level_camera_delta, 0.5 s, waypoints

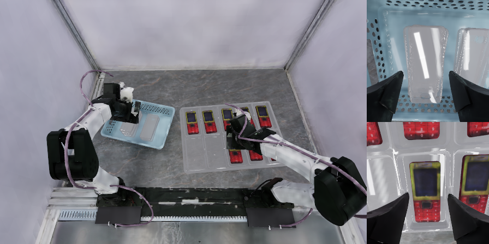R 223 803 343, 2 86 51, 100 -2 -1, 64. L -286 776 465, 10 88 47, 98 0 -21, 81. Camera 857, -2 87 50, 100 3 0

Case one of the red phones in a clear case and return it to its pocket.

R498510494497497501499 L500499500500500499499
